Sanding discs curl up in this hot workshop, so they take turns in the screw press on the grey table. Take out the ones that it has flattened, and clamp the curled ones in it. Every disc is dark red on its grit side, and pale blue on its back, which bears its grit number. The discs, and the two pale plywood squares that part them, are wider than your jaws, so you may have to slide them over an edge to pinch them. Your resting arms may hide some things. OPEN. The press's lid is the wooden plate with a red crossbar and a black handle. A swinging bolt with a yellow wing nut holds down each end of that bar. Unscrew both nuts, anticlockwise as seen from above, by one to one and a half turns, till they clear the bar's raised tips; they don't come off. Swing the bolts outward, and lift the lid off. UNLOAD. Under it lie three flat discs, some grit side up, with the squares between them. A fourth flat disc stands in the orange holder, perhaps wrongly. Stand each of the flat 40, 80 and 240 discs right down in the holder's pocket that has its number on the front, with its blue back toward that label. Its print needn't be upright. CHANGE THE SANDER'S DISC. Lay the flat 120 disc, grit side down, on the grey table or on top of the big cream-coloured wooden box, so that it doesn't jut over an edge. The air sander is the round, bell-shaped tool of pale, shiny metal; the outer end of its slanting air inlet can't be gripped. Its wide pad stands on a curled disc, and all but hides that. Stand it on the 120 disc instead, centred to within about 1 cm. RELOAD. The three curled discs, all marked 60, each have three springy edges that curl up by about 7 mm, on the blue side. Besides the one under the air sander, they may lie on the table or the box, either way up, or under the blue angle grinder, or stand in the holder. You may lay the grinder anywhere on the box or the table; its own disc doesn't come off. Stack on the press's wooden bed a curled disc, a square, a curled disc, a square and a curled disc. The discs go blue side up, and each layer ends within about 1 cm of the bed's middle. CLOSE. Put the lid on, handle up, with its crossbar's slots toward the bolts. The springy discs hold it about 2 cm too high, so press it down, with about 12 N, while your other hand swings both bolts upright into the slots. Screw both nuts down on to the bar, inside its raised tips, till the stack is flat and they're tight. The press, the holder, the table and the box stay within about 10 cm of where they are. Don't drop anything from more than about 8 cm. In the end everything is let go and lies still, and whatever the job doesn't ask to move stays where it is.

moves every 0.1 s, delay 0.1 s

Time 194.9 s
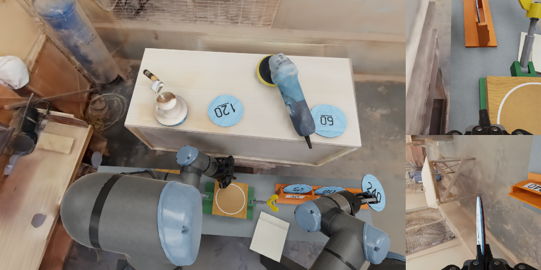C569 R632688266586547519451587505005 L525737288560579486487493401000

R521539486511555527495
R522544492514561530495
R524548501517565531495
R528550512520567532495
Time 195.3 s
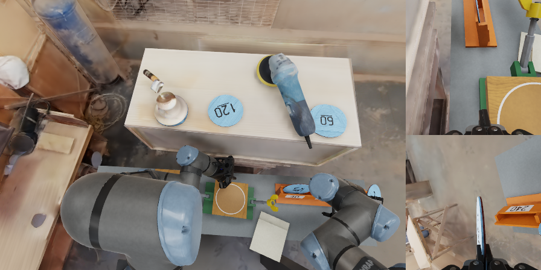C569 R638698262572567484443571540005 L525737288560579486487493401000

R534550523522568532495
R543548533524566530495
R552544539525563528495
R560538542526559525495
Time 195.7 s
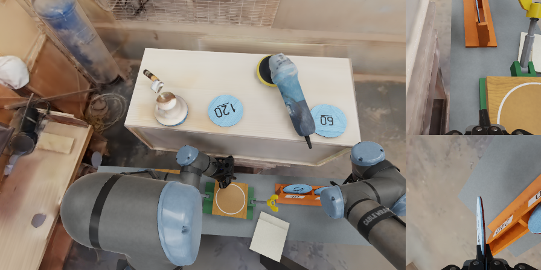C569 R645708265541585467457550575005 L525737288560579486487493401000

R565532540525553522495
R566526535523546518495
R560520528519537514495
R548514520514527509495
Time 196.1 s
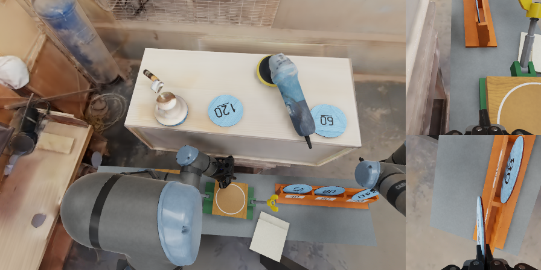C569 R659717274509596474490527596005 L525737288560579486487493401000

R532508513509517506495
R519505508505509503495
R510502505503505501495
R505501503
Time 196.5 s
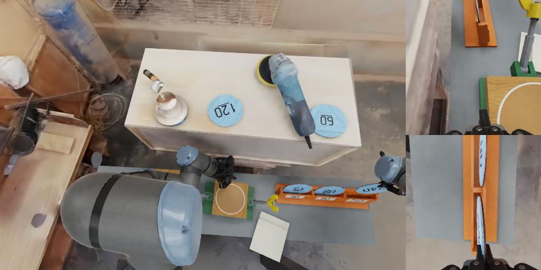C569 R668719278499598482505518598005 L525737288560579486487493401000

R502501502
R501500502
hold
hold
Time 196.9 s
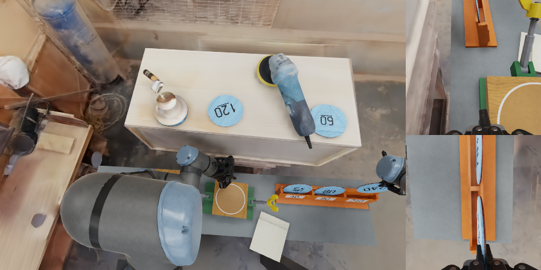C569 R669719278499598483507517598005 L525737288560579486487493401000

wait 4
R499506499499499501495
R498512498
R498516497498500501495
R498520497
R498522495
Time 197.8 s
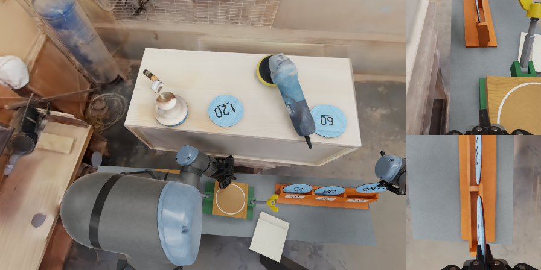C569 R669721279499598482507518598005 L525737288560579486487493401000

R498524494
R499525494
R499525493
R499525493
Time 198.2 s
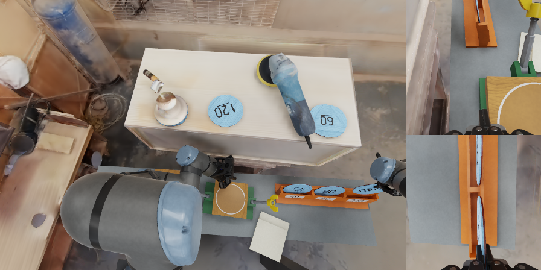C569 R669727278498598481507519598005 L525737288560579486487493401000

R499521494
R499521494
R499521494
R500522494
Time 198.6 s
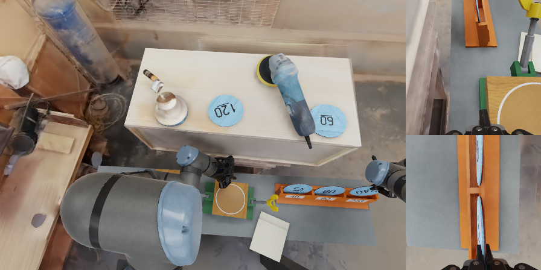C569 R668733277498598481507519598005 L525737288560579486487493401000

R500523493
R500521494
R500518494
R500512495
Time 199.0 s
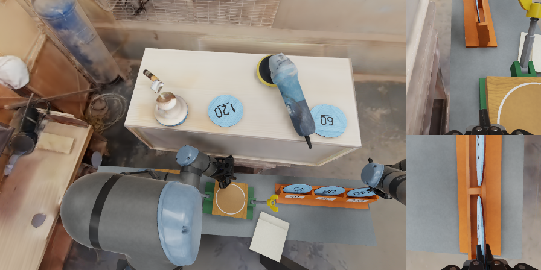C569 R668737276498598481507519598005 L525737288560579486487493401000

R500508496
R500504497499500500521
R500502498499500500521
R500501498499500500521
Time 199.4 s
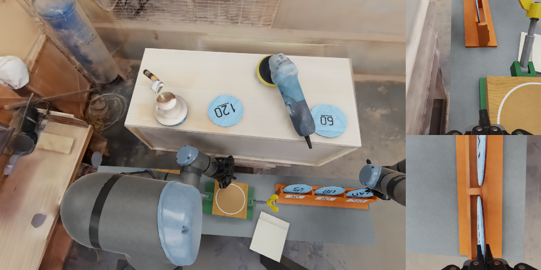C569 R668739275498598481507519598005 L525737288560579486487493401000

R500501498500500500521
R500495500500500500515
R500489502
R500483503
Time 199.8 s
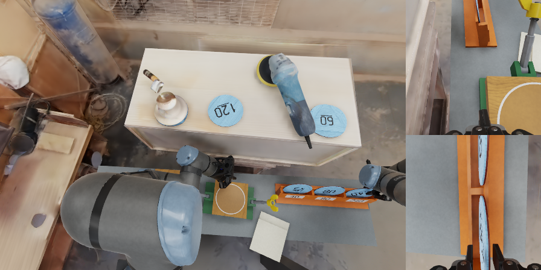C569 R668740275498598481507519598026 L525737288560579486487493401000

R500477504
R500475506
R500476505
R500476505
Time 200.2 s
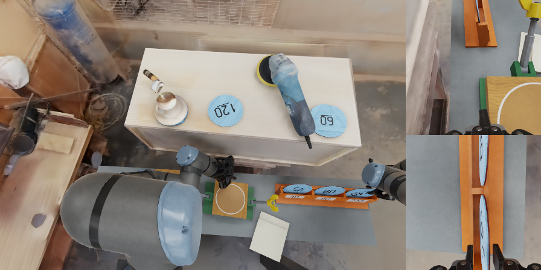C569 R668735275498598480507520598026 L525737288560579486487493401000

R500475505
R500480504
R500485503
R500490502
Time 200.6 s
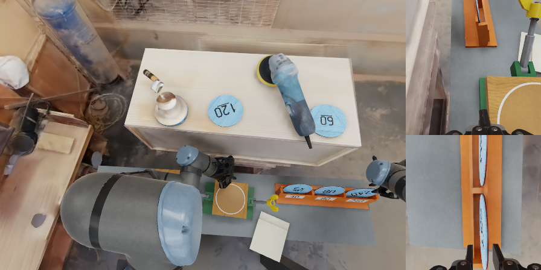C569 R668730276498598480507520598026 L525737288560579486487493401000

R500494502
R500497501
R500499501
hold
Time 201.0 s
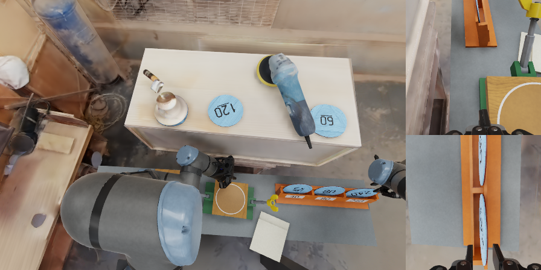C569 R668728276498598481507519598026 L525737288560579486487493401000

hold
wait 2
L500496501502501501500
L501485504506506505500
L502466507511512510500
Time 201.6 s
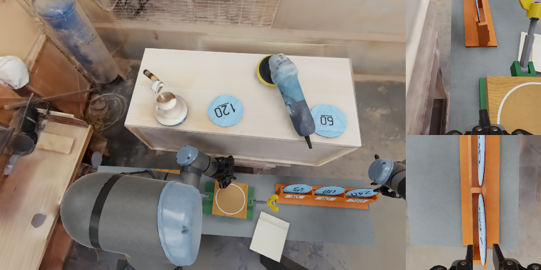C569 R668728277498598481507519598026 L524737289560579487486494401000

L503441509517520516500
L503413508523527521500
L501385503528533525500
L496359493531538529500
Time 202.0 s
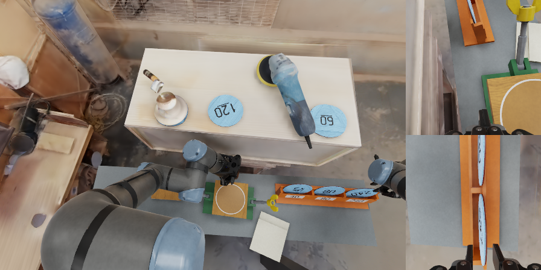C569 R668728277498598481507519598026 L525725290549587489473503404000

L495384490525530523500
L489371479526531524500
L482363468526531524500
L484390471520525519500
